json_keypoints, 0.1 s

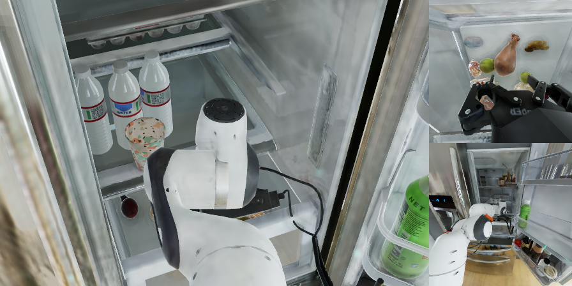R 768 -103 89, 14 0 -99, 0 100 0, 88. Camera 133 98 950, 69 -22 -69, -30 -95 0
{"arm": {"points": [751.3, -103.4, 207.4, 767.7, -157.6, 88.6, 767.8, -49.2, 88.5]}}

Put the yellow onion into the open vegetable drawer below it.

{"arm": {"points": [738.1, -101.5, 276.7, 763.2, -156.5, 159.7, 763.2, -48.1, 159.0]}}
